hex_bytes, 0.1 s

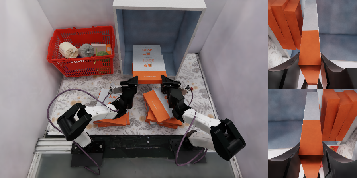R 180 746 525, 0 8 100, -1 100 -8, 35. L 9 744 518, 5 8 100, 2 -100 8, 35. Camera 962, 0 86 52, 100 0 0

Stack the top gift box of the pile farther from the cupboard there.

8148228B17F3802801FFF8017F18AF7F47FC816FFF
